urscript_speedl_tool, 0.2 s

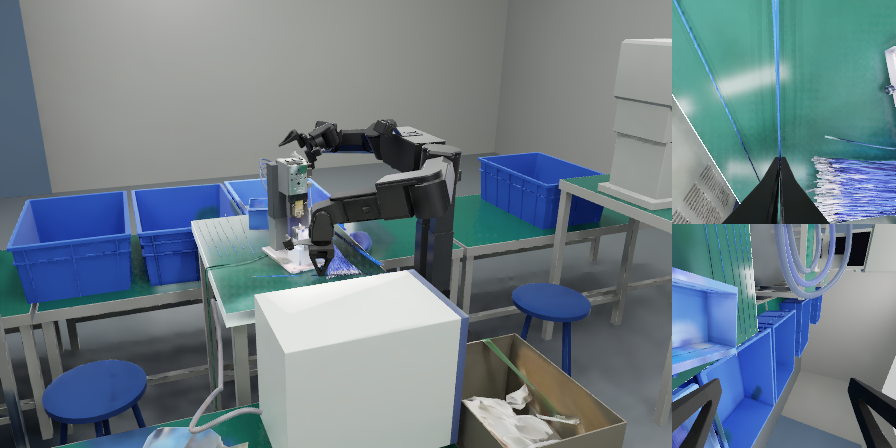R -173 499 2055, -87 37 -32, -35 -93 -13, 99. L -43 698 1517, -2 100 -1, -9 1 100, 1. Camera 739, 0 34 94, 100 0 0

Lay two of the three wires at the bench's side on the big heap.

speedl(in_tool([0.000, 0.000, 0.000, 0.00, 0.00, 0.00]), a=5) # right
rq_move(2) # right
speedl(in_tool([0.002, 0.000, 0.000, 0.00, 0.00, 0.00]), a=5) # left
rq_move(254) # left
